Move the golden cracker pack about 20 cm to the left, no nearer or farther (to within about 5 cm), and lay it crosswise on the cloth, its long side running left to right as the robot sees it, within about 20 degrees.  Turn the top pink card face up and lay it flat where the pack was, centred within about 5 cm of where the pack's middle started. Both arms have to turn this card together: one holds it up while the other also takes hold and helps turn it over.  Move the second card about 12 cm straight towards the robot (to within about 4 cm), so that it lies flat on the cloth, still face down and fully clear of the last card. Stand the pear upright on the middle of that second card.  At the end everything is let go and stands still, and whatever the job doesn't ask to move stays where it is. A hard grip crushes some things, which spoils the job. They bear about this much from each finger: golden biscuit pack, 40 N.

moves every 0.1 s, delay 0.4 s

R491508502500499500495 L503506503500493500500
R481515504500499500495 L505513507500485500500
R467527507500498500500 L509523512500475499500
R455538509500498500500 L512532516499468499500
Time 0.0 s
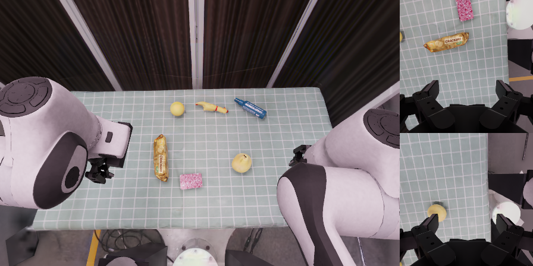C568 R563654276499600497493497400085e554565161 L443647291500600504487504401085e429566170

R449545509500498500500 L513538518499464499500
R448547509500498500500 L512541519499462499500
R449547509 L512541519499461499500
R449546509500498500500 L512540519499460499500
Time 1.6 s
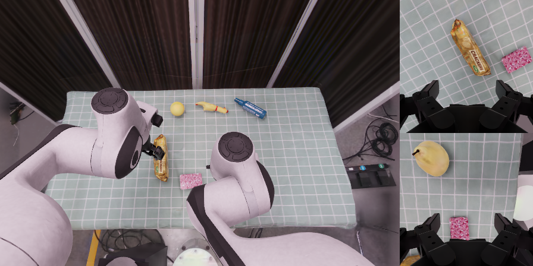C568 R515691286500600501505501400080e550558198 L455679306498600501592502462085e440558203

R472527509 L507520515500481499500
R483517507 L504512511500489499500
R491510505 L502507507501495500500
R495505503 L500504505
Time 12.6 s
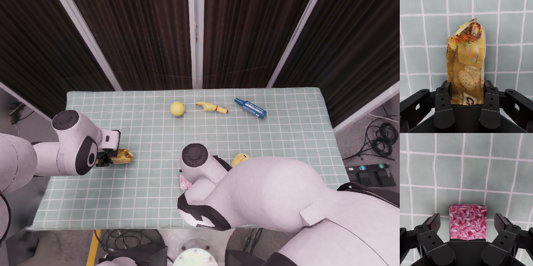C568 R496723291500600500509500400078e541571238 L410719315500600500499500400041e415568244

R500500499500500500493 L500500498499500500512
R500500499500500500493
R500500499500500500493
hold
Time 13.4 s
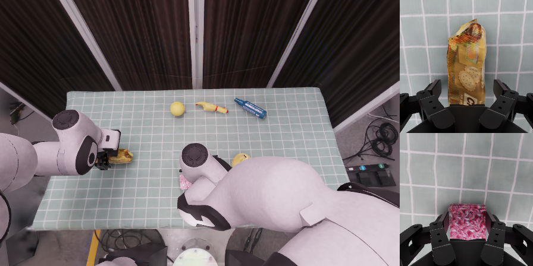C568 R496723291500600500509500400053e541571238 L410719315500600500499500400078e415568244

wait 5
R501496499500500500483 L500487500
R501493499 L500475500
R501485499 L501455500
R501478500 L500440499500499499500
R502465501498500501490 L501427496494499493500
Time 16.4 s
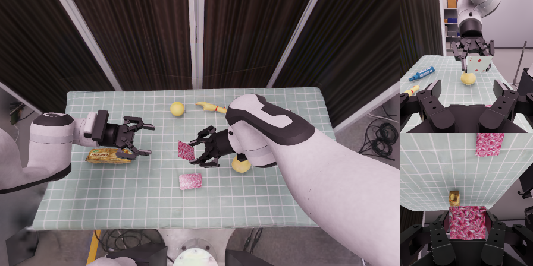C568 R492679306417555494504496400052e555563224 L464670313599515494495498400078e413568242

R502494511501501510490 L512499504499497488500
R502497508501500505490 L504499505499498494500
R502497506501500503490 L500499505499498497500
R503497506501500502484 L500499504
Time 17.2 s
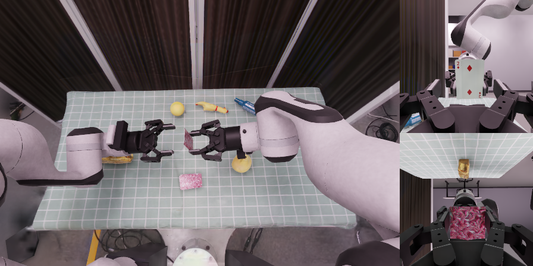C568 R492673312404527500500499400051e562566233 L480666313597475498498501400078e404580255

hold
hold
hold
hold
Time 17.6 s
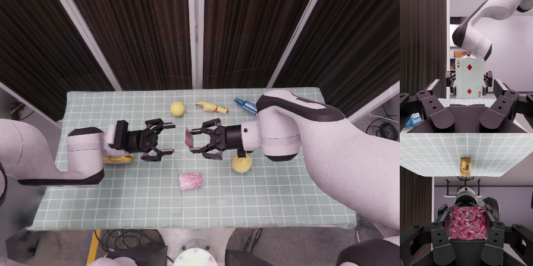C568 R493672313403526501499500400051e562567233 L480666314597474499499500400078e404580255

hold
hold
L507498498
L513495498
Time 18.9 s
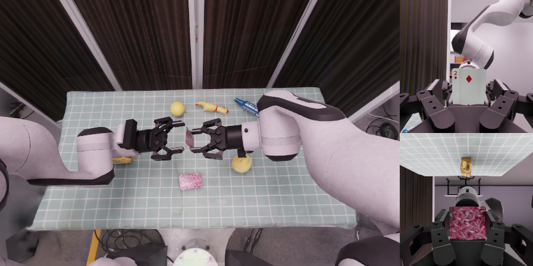C568 R493672314403525501499500400051e562567233 L489661314595470500500499400078e406579255

L503503499501500505500
L503502499501500504500
L502502499501500503500
L501501499
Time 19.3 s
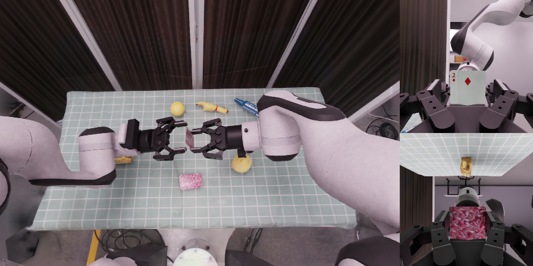C568 R493672314403525501499500400051e562567233 L490661313595470500500499400078e407578255

hold
L498502500
L498501500
hold
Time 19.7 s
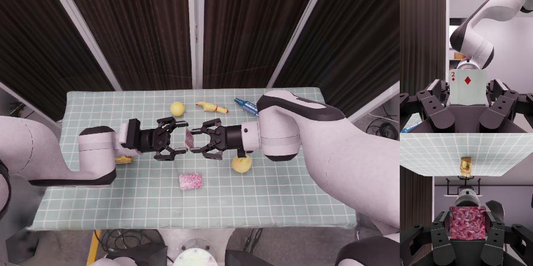C568 R492672314403525501499500400051e562567234 L491661313596474500500500400078e408577254

L500500500500500499460
L500500500500501499460
L501500500500501499461
L500500500500501499469
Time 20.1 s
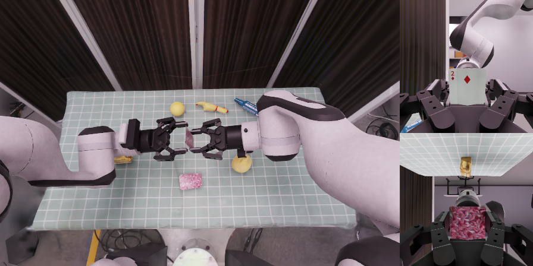C568 R492672314403525501499500400051e562567233 L491662313597475500500500400078e409576253

L500500501500500499478
L500500500500501499484
L500500500500501499484
L500500500500501499484
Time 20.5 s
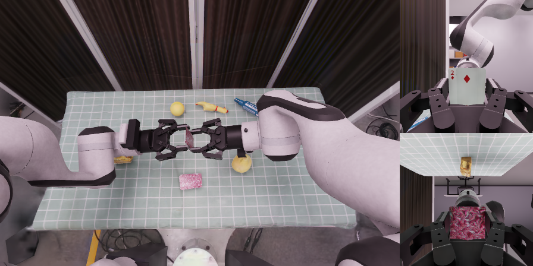C568 R492672314403525501499500400051e562567233 L491662313597475500500500400054e409576253

hold
hold
hold
hold
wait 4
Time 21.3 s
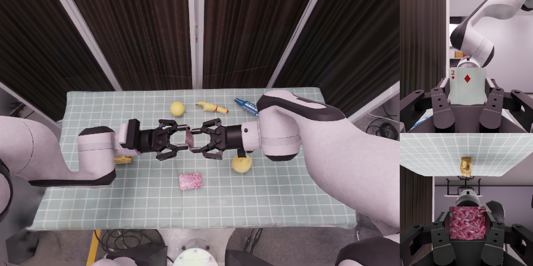C568 R493672314403526501499500400051e562567233 L491662313597474500500500400051e409576253

hold
hold
R498500498499499508490 L501498499500500508490
R496500498499499515490 L502498499500500515490
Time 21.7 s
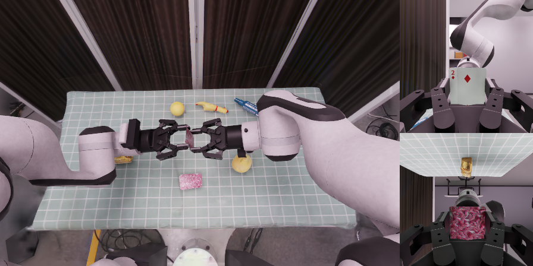C568 R493672314403526501499500400051e563567234 L491662313597474500500500400051e409576253

R495500499499499522490 L503498499500500523490
R494500498500498528490 L505500499500500529490
R494501498500498531490 L506500499501499532490
R494500499500497532490 L506501499501498533490
R493500499501497532490 L505501499501498533490
R492500498501496532490 L504502498501497533490
R493500498501496524490 L503502498501497525490
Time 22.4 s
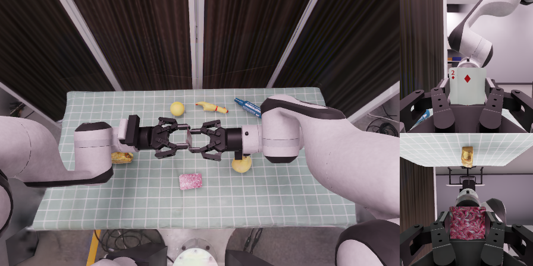C568 R492672314401511503497500400051e565570238 L491661313599487498498499400051e415571248

R495501498501496516490 L502503498501497517490
R496502498501497509490 L501503498501498510490
R497502498501497505490 L500503498501498506490
R498502498501497504490 L501503498501498504490
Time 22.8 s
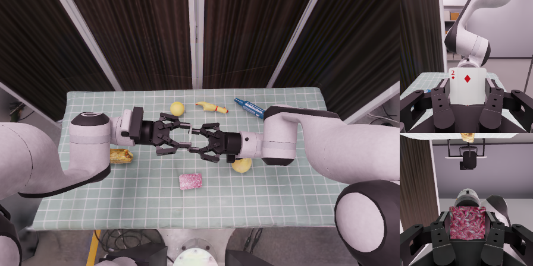C568 R490671314401485504496499400051e572579249 L493661313599514497497499400051e425563236

R498502498501497503490 L501503498501498504490
R499502498501497503490 L501503498501498504490
R499502499501498503490 L502502499500498503490
R500500499 L502500499
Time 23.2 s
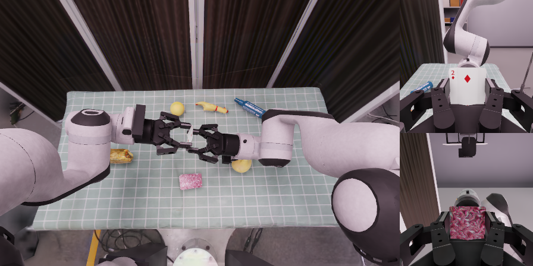C568 R490671314403477503497499400051e574584253 L493661313598522498498499400051e430561231

hold
hold
hold
hold
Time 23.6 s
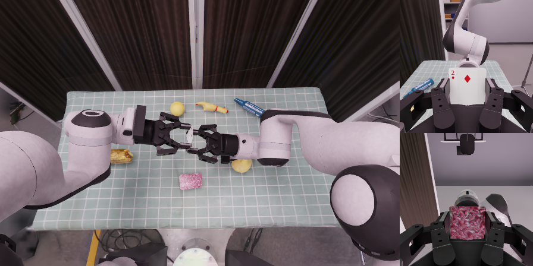C568 R489672313403474501499500400051e575586255 L493662313597526499499500400051e431561229

hold
hold
R500499501500500499519
R500499501500500499519
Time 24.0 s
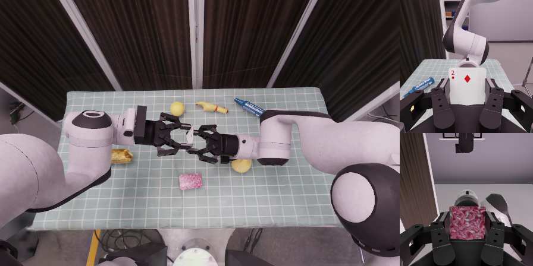C568 R489672313404473500499500400051e576587255 L493662313596527500500500400051e432560228

R500499501500500499519
R502501501500501499511 L498500502
R504503502 L495500503
R505503502 L495500503
R505503502 L495500503
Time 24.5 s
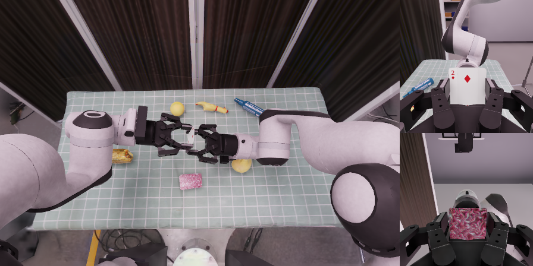C568 R488671313404473500500500400063e576587255 L494661312596526499499500400051e432560228

R504503502 L497499502
R502502501 L498499502
hold
hold
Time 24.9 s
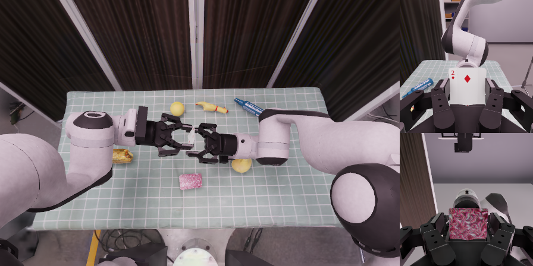C568 R488671313404473500500500400070e576587255 L494662312597526500500499400051e432560228

hold
hold
hold
R507502499 L493499499
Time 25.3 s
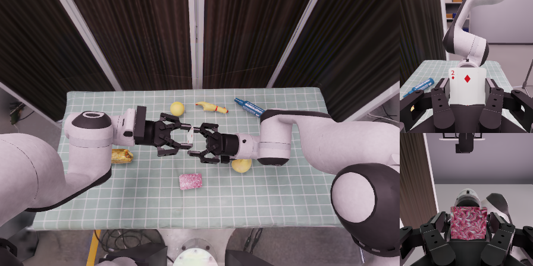C568 R490672314404473500499500400070e576587255 L493661313597525500500499400051e432560228

R515504499 L485497499
R521509493499499493500 L476508499500501509490
R523513487499498486500 L469520499500501518490
R517515478498497476500 L468535500500501529490
R509514472497497468500 L468546502501500537490
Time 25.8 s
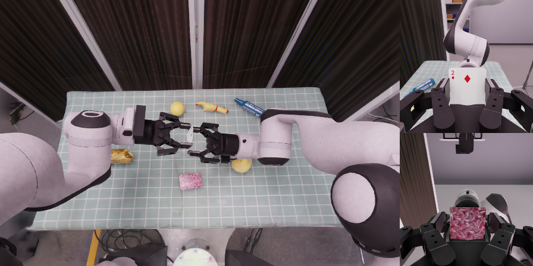C568 R490672314403474501499500400070e576586255 L492661313597525500500500400051e431560228

R503512467497496463500 L470551502501499542490
R499511464497495460500 L473552501501499544490
R497512461497495459500 L474553500501500544490
R498513460496496459500 L472553499502500544490
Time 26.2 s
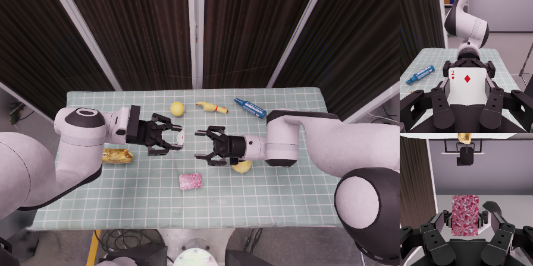C568 R495678312401488501499500400070e575582251 L484668313592539498499499400051e431560228

R499515461496496460500 L470556499502500544490
R500517463496496460500 L470559500502499543490
R501520468497497460500 L477556501502499540490
R501514478498498472500 L488541502503499528490
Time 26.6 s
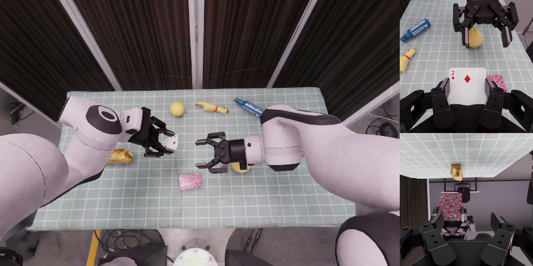C568 R496683304403526498501497400070e564569237 L475684315568573497498498400051e434560227

R500514480498498472500 L495534504503499524490
R502511487497499482500 L496526505504499519490
R502516488497499477500 L496529505504499519490
R501520489497498472500 L500533506504499518490
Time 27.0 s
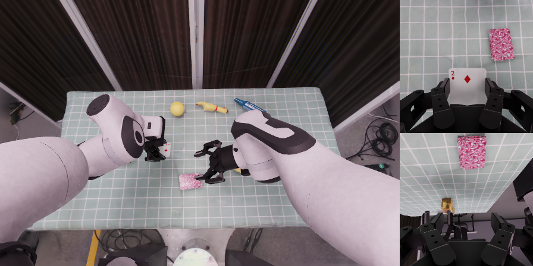C568 R495688295421561493503493400070e554562222 L466700314530595496498496400051e434561231

R500525490497497465500 L504533506504499512490
R497527491497497463500 L508531508504499505490
R495530495497498463500 L508524509504499500490
R495534498497499464500 L506518509504500499490
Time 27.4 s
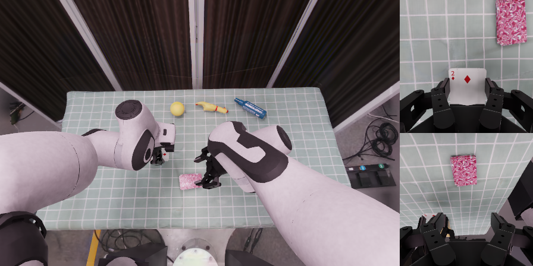C568 R496692292438578492503491400070e550560216 L463709313507600496499496400051e433564239

R494534501497500470500 L506512509504500498490
R493532505497501475500 L507509509504500498490
R493525507497501485500 L508506508504500498490
R495518507497502492500 L508505508504500499490
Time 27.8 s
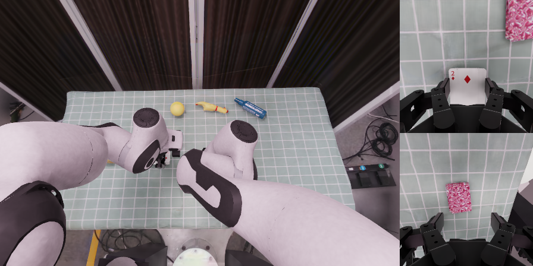C568 R498699288473596488503488401070e547561216 L463719313499600497499497400051e433568247

R497512506497502496500 L508502508504500499490
R498508505497501497500 L508500507504500498490
R498506503497501498500 L508498507504500498490
R497506502497501498500 L508498507504500498490
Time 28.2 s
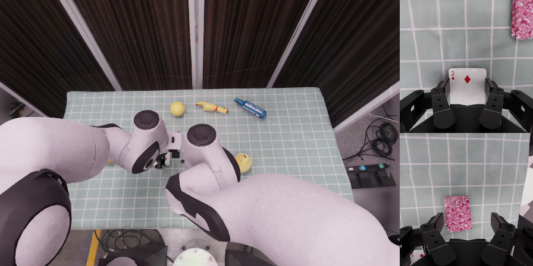C568 R497705288497599488501488401070e546563223 L462722313499600497500497400051e433570250

R496506502 L508498507504500498490
R497505501 L508498507504500498490
R498503501 L506498505503500499490
L504499503
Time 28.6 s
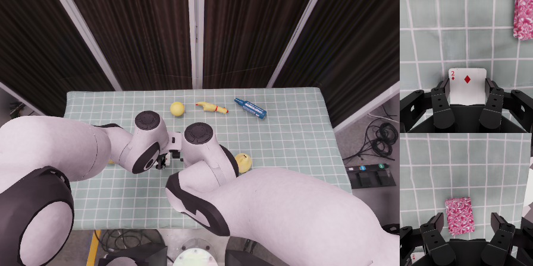C568 R498706289499599487500487401070e546564226 L462723313498600496500496400051e433571251

L502499501
R501498500
R501498499
R501498499
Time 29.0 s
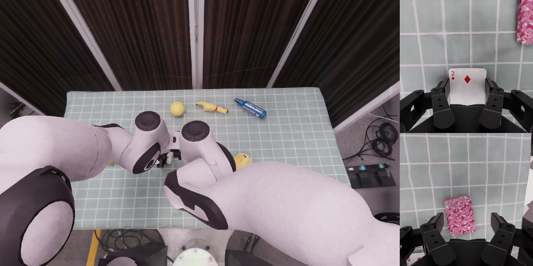C568 R497708289500599485499485401070e546565228 L464723315500600499500499400051e433571252

R501498499
R501498499
R501498499
R501498499
R501498499
R501498499
R501499499
R501499498
R501500498
R501500498
R501500498
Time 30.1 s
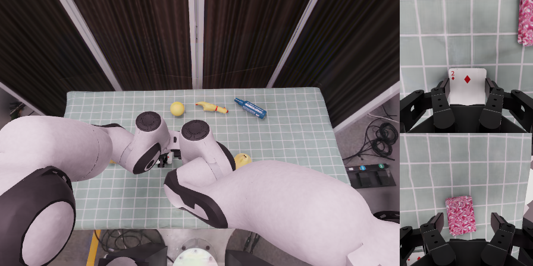C568 R497708290500599485499485401070e546565229 L464723315500600500500500400051e434571252

hold
hold
hold
hold
hold
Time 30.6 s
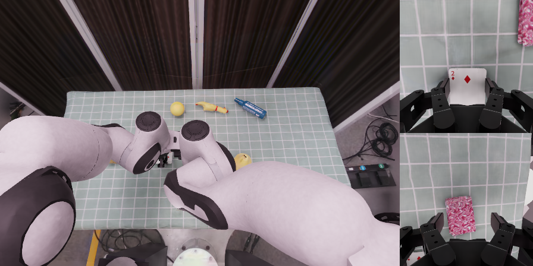C568 R497707289500599485499485401070e546565228 L464723315500600500500500400051e434571252

R499500500500500501460 L500499500500500500519
R499500500500500501460 L500499500500500500519
R499500500500500501460 L500499500500500500519
R499500500500500501460 L500499500500500500511
R499500500500500501461
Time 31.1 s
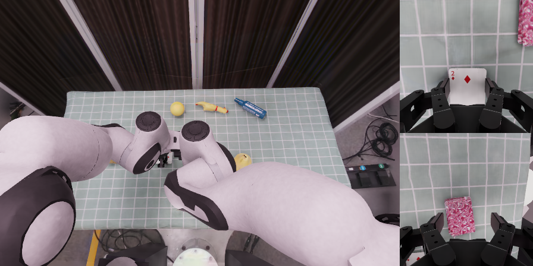C568 R497707289500599485499485401068e546565228 L464723315500600500500500400051e434571252

R499500500500500501470
R500500500500500501479
R500500500500500500487
R500501501
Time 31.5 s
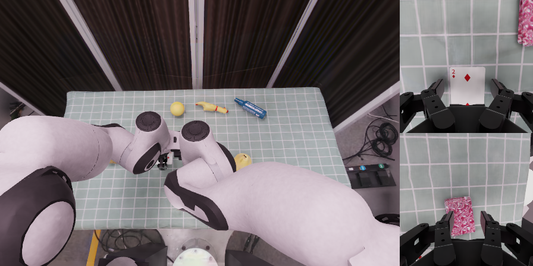C568 R497707289500599485499485401036e546565228 L464723315500600500500500400070e434571252

hold
hold
hold
hold
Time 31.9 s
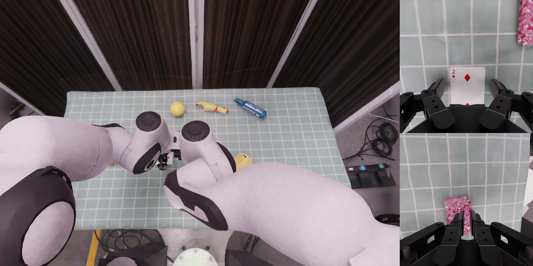C568 R497707289500599485499485401010e545565228 L464723315500600500500500400070e434571251

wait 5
R496507501 L500492499
R492513502 L500484499
R486522502 L490470499
R481530502 L479459498
R480532502 L465451496
R482532504 L455448494
R488528505 L453446489
R492525506 L454444485
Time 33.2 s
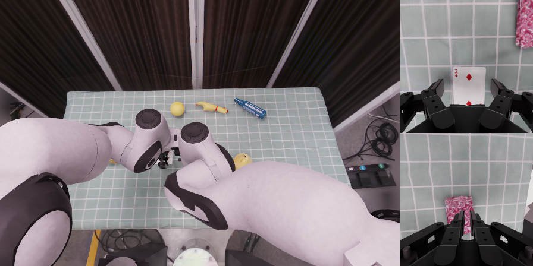C568 R496710289500599486501486401010e545566230 L465718316500600500501500400070e434569248

R495520506 L459441479
R496517506 L463439475
R496512506 L464437472
R496509506 L464437471
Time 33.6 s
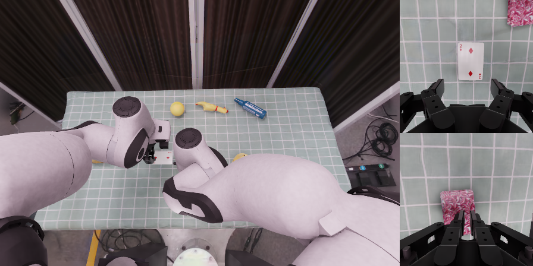C568 R492717288500599485501485401010e544570236 L453704317501600500501500400070e434562234

R496506505 L468445474
R497505505 L474454477
R497505497 L484471484
R497505489 L492486489
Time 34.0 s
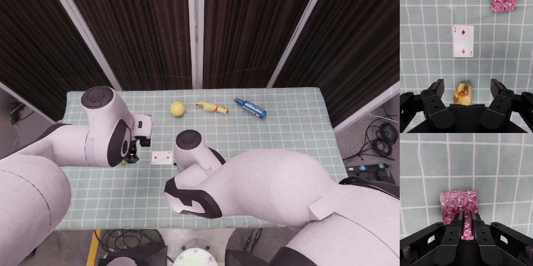C568 R492721288499599485501485401010e543572240 L443687312500600499501499400070e438558215

R498504476 L497497493
R499504466 L499502496
R502502459 L500502497499502498500
R503500453 L500501498500502498500
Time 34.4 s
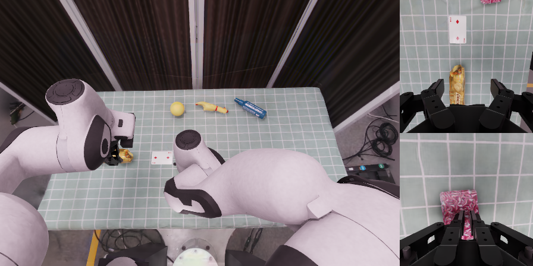C568 R491721288499599485501485401010e543572240 L435673306498600500501500400070e442558199

R505500448
R506500446
R507500446
R507500447
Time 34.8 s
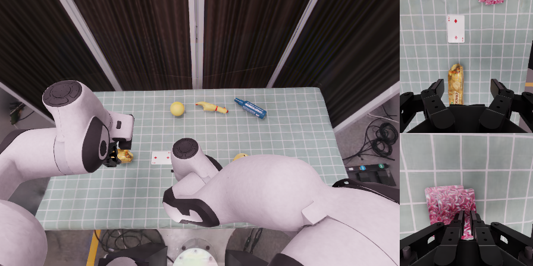C568 R489722282499599486501486401010e541571238 L435672305498600500500500400070e443559197

R507499453
R507499460
R507499472
R507499482
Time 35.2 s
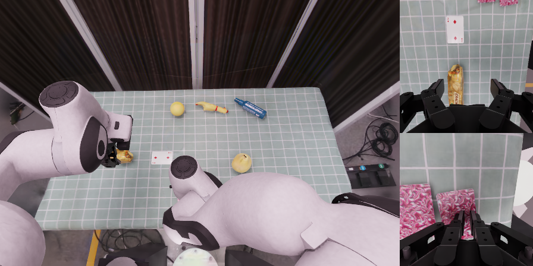C568 R489722270499599486501486401010e540568233 L435673305500600500499500400070e443559197

R506499488
R505499492
R504487493
R504476493
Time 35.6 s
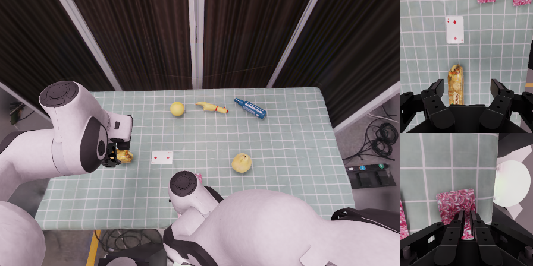C568 R489723260500599485501485401010e540566229 L435673305500600500499500400070e443559197

R508458500500505498500
R515443509500508497500
R525433522500515495500
R532429530500521493500
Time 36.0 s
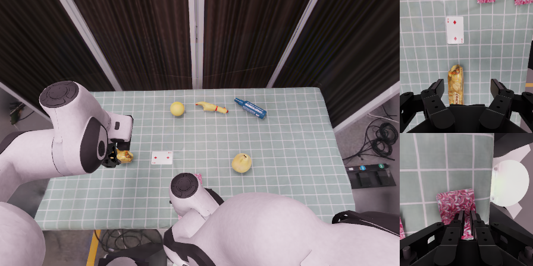C568 R489722259499599485499485401010e540566227 L435672305500600500499500400070e443559197

R536432538499526492500
R538437543498530492500
R541449548497531492500
R543460552496532493500
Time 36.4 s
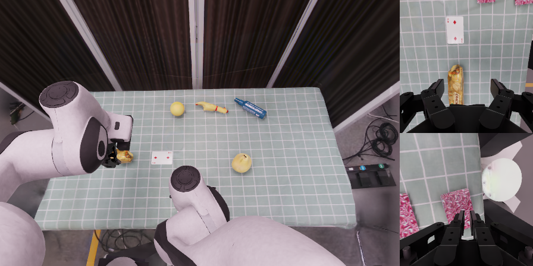C568 R492709261500599484487484402010e542561213 L435673305500600500499500400070e443559197

R545471556496531492500
R546479558496531492500
R545484560495530492500
R543487561494530493500
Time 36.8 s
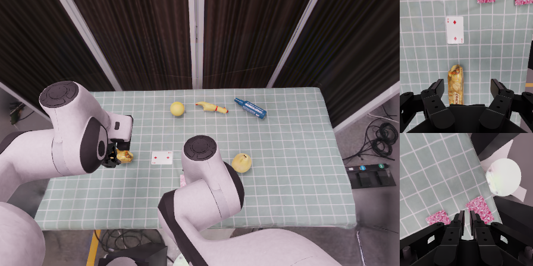C568 R503692274502599483459486410010e546558201 L435673305500600500499500400070e443559197

R542488563494530493500
R542489565494531493500
R542489565494531493500
R543489566494531493500
